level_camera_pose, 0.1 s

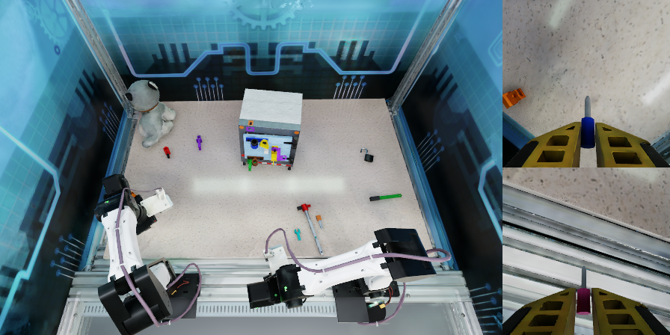R 77 924 165, -2 94 33, 94 -9 32, 9. L -341 881 343, 0 96 29, 55 24 -80, 9. Camera 984, -1 86 51, 100 1 0
R519731291498594533594491532009 L415720336500596529555524420009

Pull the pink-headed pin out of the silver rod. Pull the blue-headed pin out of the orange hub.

R510732297489585551595495530000 L420722340516591539561522424000
